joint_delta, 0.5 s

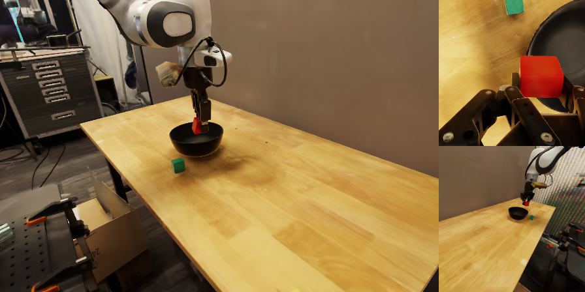R joints 3 20 5 -118 -1 139 25, 592 85 119, 1 3 -100, 29 96 3, 40. Camera 266 -532 409, 46 76 -46, 84 -55 -5

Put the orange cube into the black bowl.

R545521515537466471517461
